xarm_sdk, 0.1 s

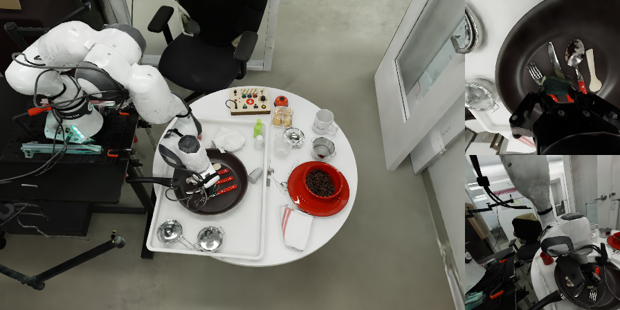R 494 -199 41, 13 -1 -99, 10 99 1, 57. Camera 593 -792 1284, 0 52 -85, 100 0 0
arm.set_servo_cartesian([493.6, -198.6, 40.6, 179.6, 7.5, 174.0])
arm.set_gripper_position(550)

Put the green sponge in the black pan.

arm.set_gripper_position(733)
